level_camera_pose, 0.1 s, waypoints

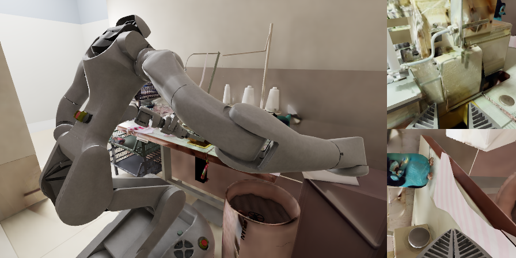R 362 392 731, 3 47 88, -2 88 -47, 0. L 38 406 967, 80 48 35, 40 0 -91, 39. Camera 443, 0 34 94, 100 0 0
R591598433503547588498588453000 L509602492580548535540500409039

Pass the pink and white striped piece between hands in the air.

R591605438504547588499588453000 L502597488580548536541500409040
